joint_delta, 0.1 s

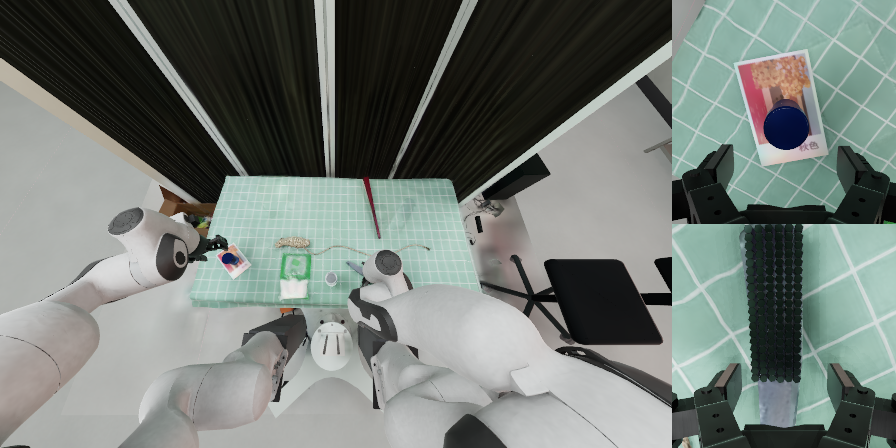R joints 21 3 -1 -168 0 172 90, 307 -139 24, 0 0 -100, -90 43 0, 58. L joints 6 -14 25 -157 10 143 -56, 336 446 148, 0 0 -100, 55 -83 0, 70. Camera 216 -4 860, 35 1 -94, 6 -100 1

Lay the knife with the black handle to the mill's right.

R499429496492492438502501 L500500500500500500500499
